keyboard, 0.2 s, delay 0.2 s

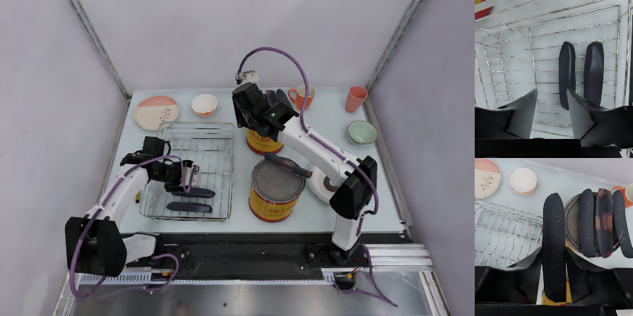R 18 674 574, -16 55 82, 97 -4 23, 38. L -194 831 413, 63 76 17, -10 29 -95, 51. Camera 953, -2 86 52, 100 2 0

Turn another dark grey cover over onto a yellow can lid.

R> d2 f3 w5 l1 x13 L> a1 f4 s1 k2
